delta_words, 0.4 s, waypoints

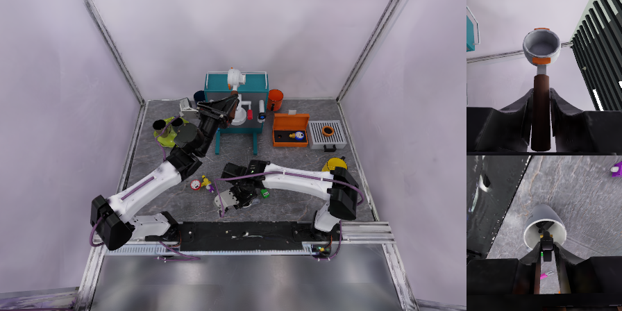R 35 842 289, -22 97 -7, -57 -7 82, 19. L -6 498 483, 40 -27 87, -11 -96 -25, 22. Camera 951, -1 87 50, 100 1 0

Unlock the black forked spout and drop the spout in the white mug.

R up 1 tipleft 1 close 19 L right 2 down 3 away 1 tipaway 0 close 22
